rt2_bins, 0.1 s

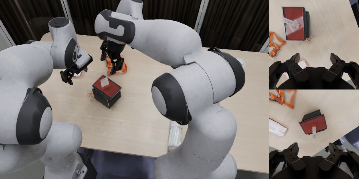R 401 140 248, -28 31 -91, -74 -67 0, 85. L 358 274 194, 0 0 -100, -89 45 0, 85. Camera -225 -111 1106, 52 11 -85, 19 -98 -1

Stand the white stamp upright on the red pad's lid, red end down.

1 128 128 128 128 128 128 1 128 128 128 128 128 128 0
